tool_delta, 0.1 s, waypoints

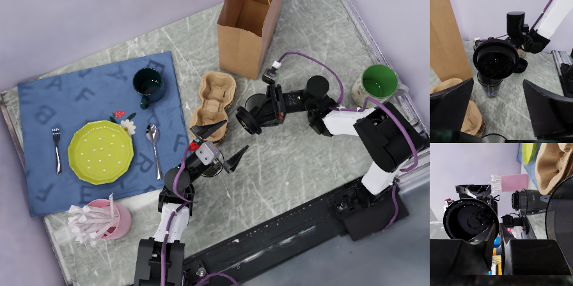R 92 1138 308, -99 4 -15, 4 100 -4, 9. L 40 1096 259, 76 -14 64, 64 -3 -77, 86. Camera 1309, -1 98 21, 100 1 0

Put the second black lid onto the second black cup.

R497496503504500497497 L503499504503502502501
